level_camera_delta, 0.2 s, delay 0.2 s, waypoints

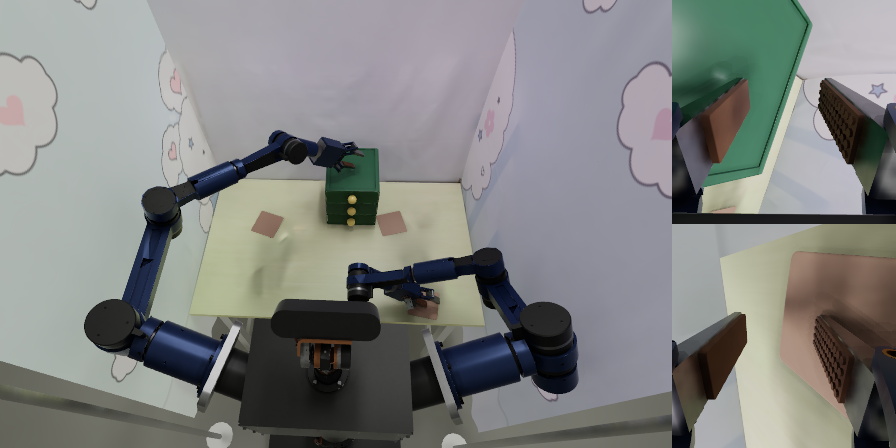R 301 1248 458, 76 64 -7, -64 77 7, 45. L 54 1000 872, 68 64 35, 57 -77 30, 46. Camera 1282, -1 85 52, 100 1 0

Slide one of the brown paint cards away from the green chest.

R500500490500500500501 L502501498500501501501
